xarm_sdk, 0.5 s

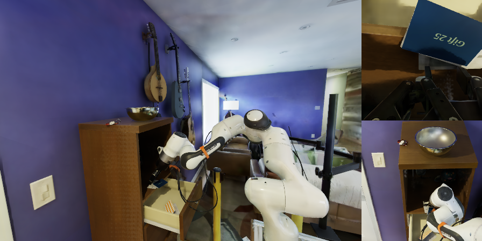R 644 -43 236, 54 14 -83, -22 97 2, 39. Camera 113 620 695, 43 -89 -12, -90 -43 -4
arm.set_servo_cartesian([644.5, -43.1, 235.7, 178.3, 34.3, -168.1])
arm.set_gripper_position(381)

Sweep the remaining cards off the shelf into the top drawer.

arm.set_servo_cartesian([588.9, -49.3, 226.9, 179.9, 29.8, -167.7])
arm.set_gripper_position(379)
